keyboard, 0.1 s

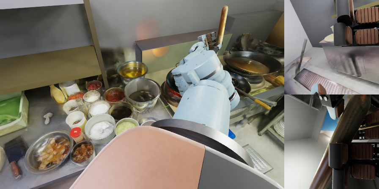R 531 373 892, 82 -38 -44, -39 18 -90, 26, tips -73 -80 102, -77 -118 114, -53 -127 111, -14 -79 55, 6 -92 54. L -504 703 -211, -89 46 8, 13 9 99, 147, tips -81 47 121, -118 210 87, -92 222 82, -12 82 61, 8 92 52. Base. Head -62 43. Camera 855, 0 69 73, 100 0 0

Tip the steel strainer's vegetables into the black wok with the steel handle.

R> d11 r2 s11 i1 e2 j3 x26
